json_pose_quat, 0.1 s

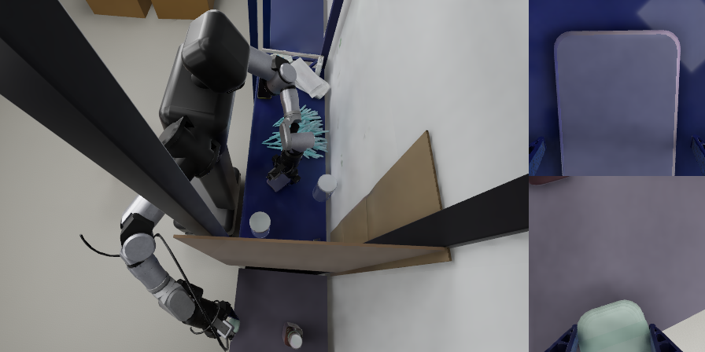R 131 -699 57, 63 -27 -73, -42 -91 -3, 49. L 282 -57 17, -18 -19 -97, -72 69 0, 100. Camera 235 -549 1176, -3 39 -92, 100 8 0
{"right": {"position": [0.131, -0.699, 0.057], "rotation": [0.065, 0.907, -0.205, 0.362], "gripper": 0.049}, "left": {"position": [0.282, -0.057, 0.017], "rotation": [0.118, 0.391, -0.911, 0.051], "gripper": 0.100}}

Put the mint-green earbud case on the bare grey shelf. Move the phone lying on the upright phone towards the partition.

{"right": {"position": [0.165, -0.729, 0.038], "rotation": [0.084, 0.903, -0.230, 0.352], "gripper": 0.006}, "left": {"rotation": [0.118, 0.391, -0.911, 0.050], "gripper": 0.101}}
